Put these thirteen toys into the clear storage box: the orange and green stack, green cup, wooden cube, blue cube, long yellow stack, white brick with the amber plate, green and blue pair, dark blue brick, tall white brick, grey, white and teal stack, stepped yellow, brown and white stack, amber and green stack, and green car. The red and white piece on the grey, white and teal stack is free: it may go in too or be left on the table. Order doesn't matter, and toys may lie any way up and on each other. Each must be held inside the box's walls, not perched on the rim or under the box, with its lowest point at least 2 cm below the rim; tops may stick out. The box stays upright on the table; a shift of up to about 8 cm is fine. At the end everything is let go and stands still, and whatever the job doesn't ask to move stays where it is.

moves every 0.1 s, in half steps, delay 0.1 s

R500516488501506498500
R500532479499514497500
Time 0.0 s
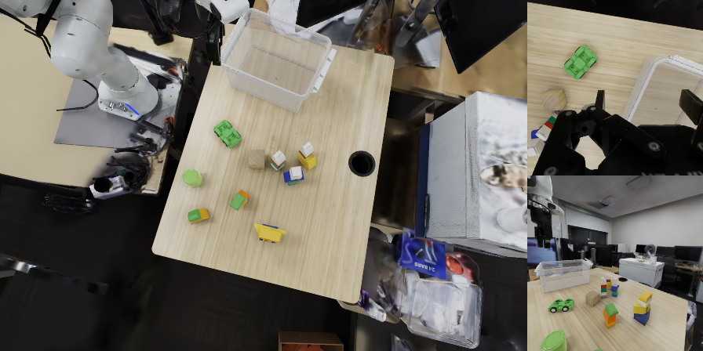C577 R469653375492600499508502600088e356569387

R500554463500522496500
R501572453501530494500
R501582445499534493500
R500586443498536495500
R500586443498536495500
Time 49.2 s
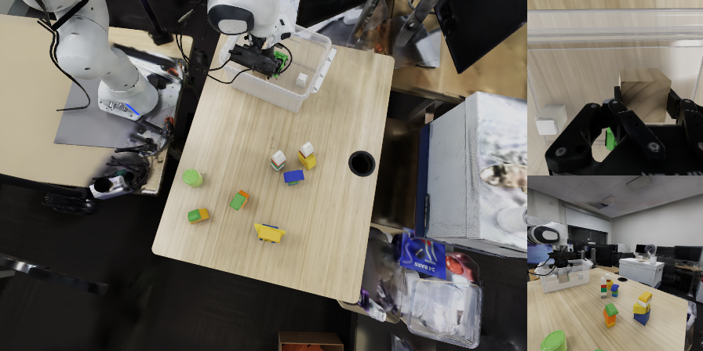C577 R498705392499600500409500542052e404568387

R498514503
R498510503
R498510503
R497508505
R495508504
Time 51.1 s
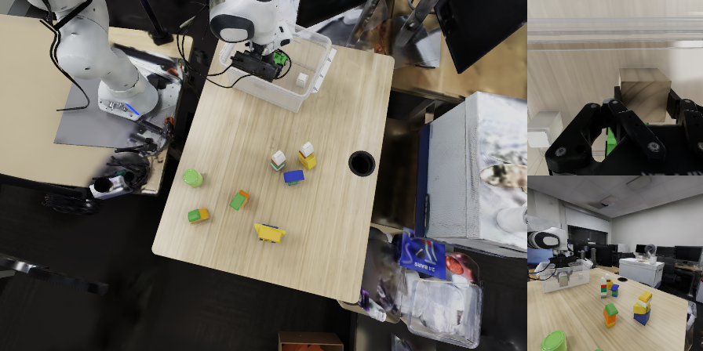C577 R498710393500600500409501542052e409570387

R493502501500500500524
R496500500500500500517
R499494497500500500508
R502492497
R504492497
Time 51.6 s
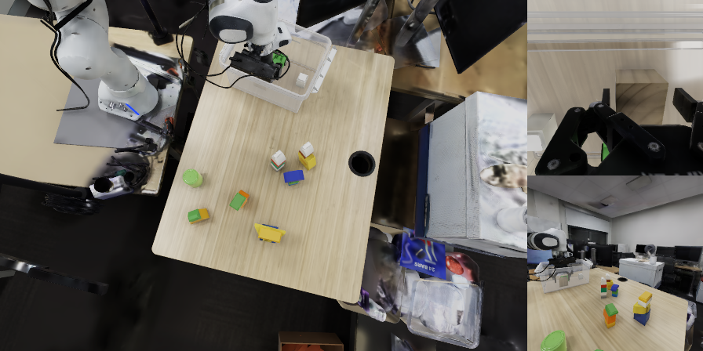C577 R497712393500600500409500542077e409570387

R503492499
R503492499
R502492501
R502492501
R502494501
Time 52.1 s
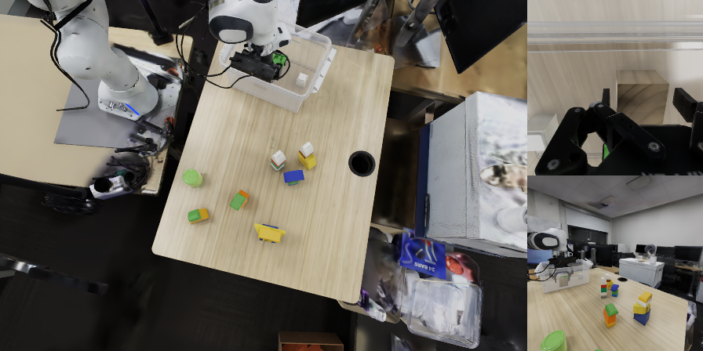C577 R498711393500600500409501542077e409569387

R500476500
R498458499
R492434493
R488414489
R475388470
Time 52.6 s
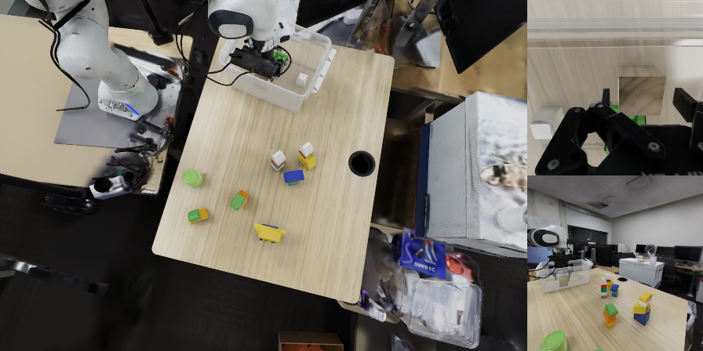C577 R498704393501600500409501542077e403568386

R466368454499502502500
R461366444
R457370437
R452402427497504501500
R447432418495504502500
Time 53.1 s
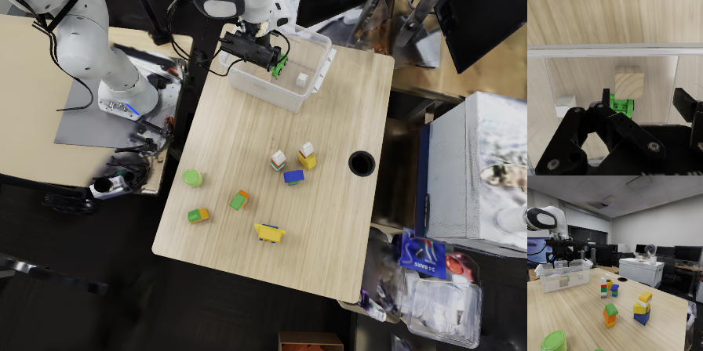C577 R493681386501600502410500543077e386565384

R442470408495504502500
R437498400492504502500
R433512398492504502500
R432522400492504502500
R434524401492502502500
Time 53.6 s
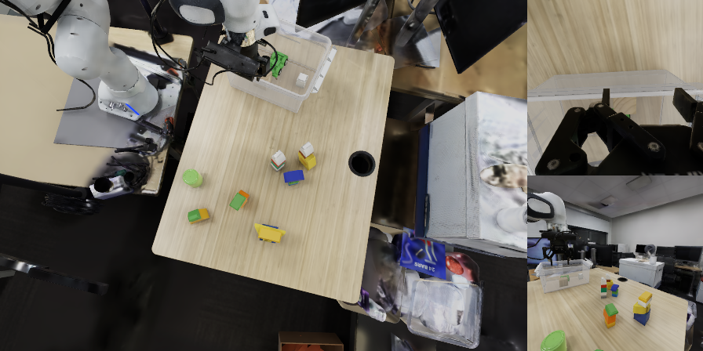C577 R484677371500600503411499546077e375565382

R436526405493502501500
R439528404493502501500
R439528404492504498500
R441530405492504498500
R443530406492504498500
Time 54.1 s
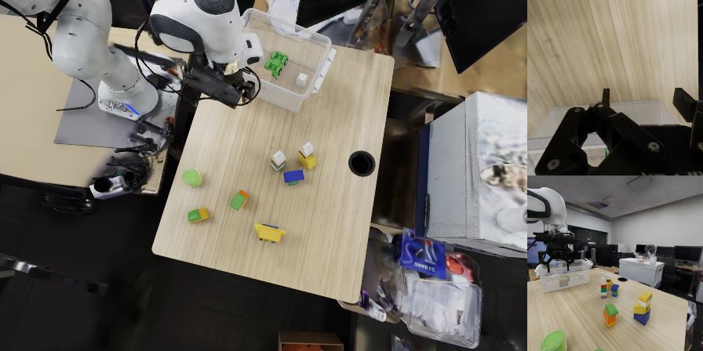C577 R474682356499600503412498548077e370565381

R443528406492502498500
R443528406492502498500
R444528404491502500500
R443528406491504500500
R443528406491504500500
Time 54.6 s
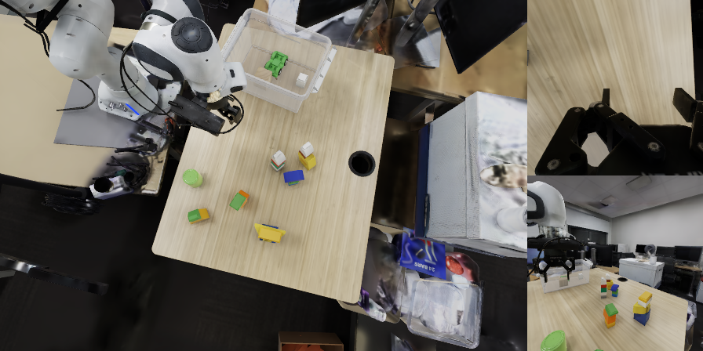C577 R465686340500600503413498550077e368566380

R443528406491502500500
R444530404491502500500
R445530405493502501500
R444534404492504502500
R445536402492504502500
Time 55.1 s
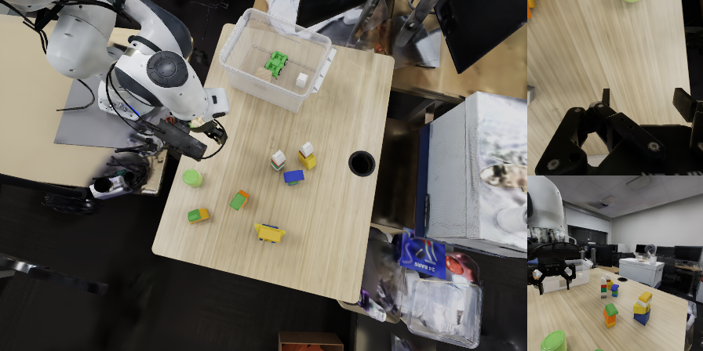C577 R456690326502600503414500552077e367566379

R445536402491502504500
R445536405491502504500
R448532409493502505500
R456526416493502505500
R463522422492502507500
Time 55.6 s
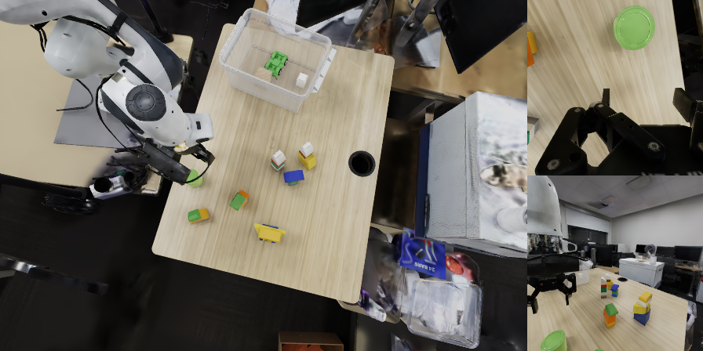C577 R447695313503600503416500554077e370566377

R473516434492500507500
R476514441492500507500
R479512447493500505500
R480512450493500505500
R480510454493502505500
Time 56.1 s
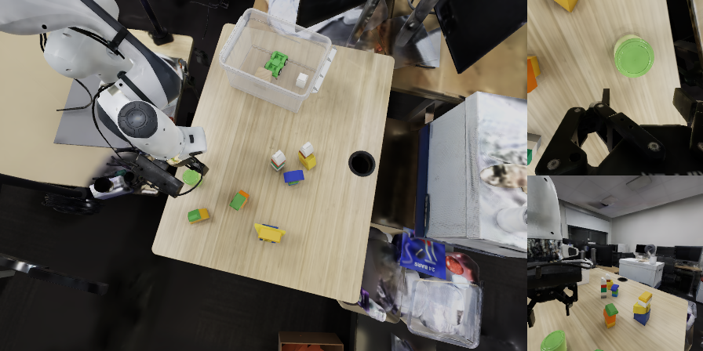C577 R443697307502600502416500554077e373566375

R482510458493502505500
R482510458494502503500
R482510458495500504500
R483508461495500504500
R489506466495500504500
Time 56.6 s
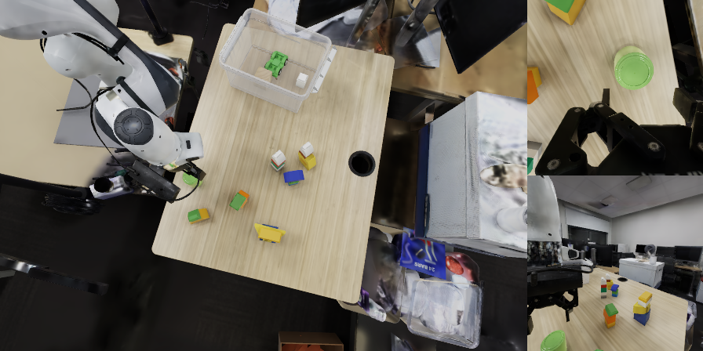C577 R441698304502600502416500554077e374566374

R493504471495502504500
R496504475495502504500
R495504476
R494504478
R495504481
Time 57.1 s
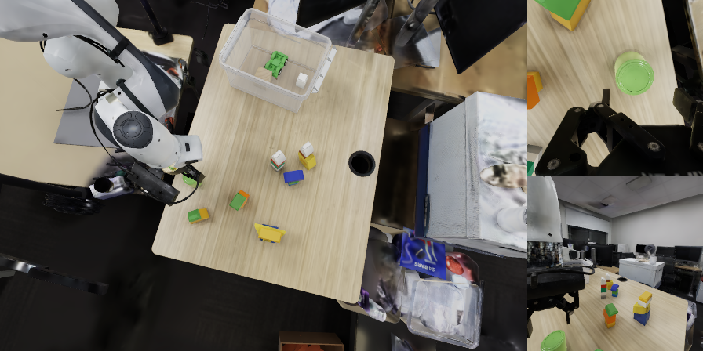C577 R441698302501600501416500554077e375566374

R496504486
R499502493
hold
hold
hold
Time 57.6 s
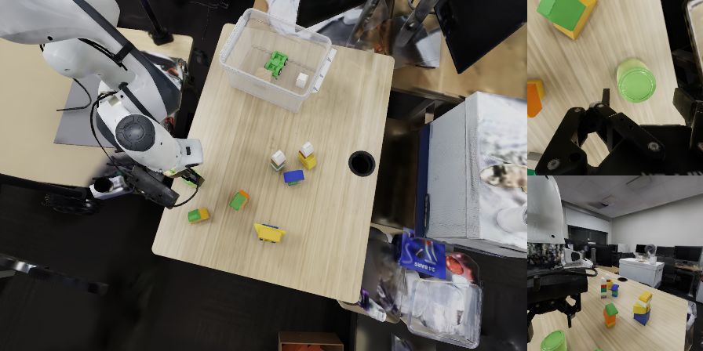C577 R440699300499600500416500555077e378565373

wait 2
R499512502
R500528500499498497500
R499538502
R497546505
R498550508
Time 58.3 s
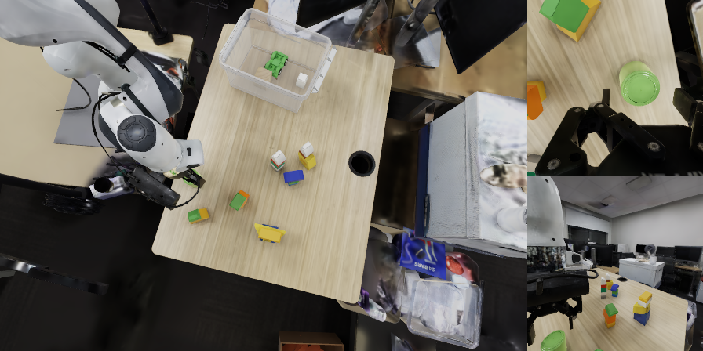C577 R440702299500600498416501554077e381566372

R500550509
R501544510
R501536510
R502524508
R502514508
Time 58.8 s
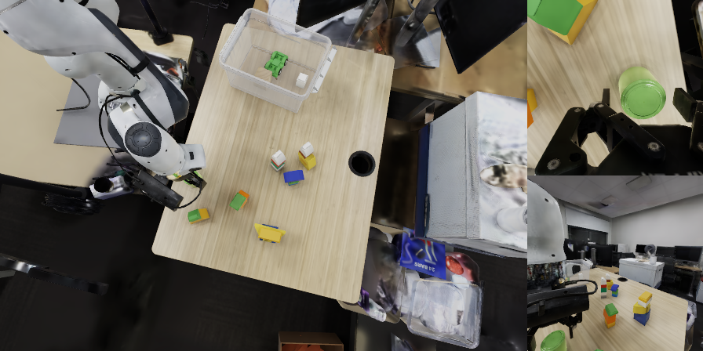C577 R440708299499600498416500554077e387566370

R501508510
R502506508
R504504509504498497460
R503504511504498497460
R502504508503498499460
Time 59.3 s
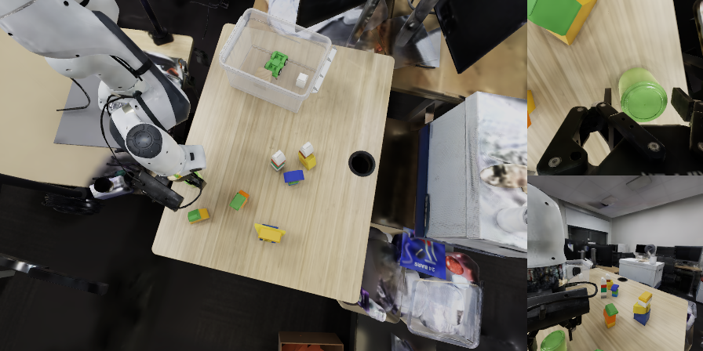C577 R440709299500600499416501554064e388566370

R501504507500500500460
R499504506500500500460
R499504506500500500460
R499504506500500500460
R499504506500500500460
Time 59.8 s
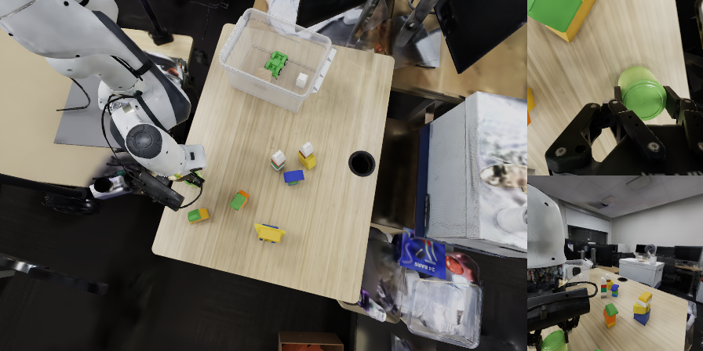C577 R440709299500600499415501553052e387566370

R499504506
R499504506
R499504506
R499504506
R501490507
R501476507
R512452520
R523428533
R548404561500498500490
R566388578
R575380590500498500490
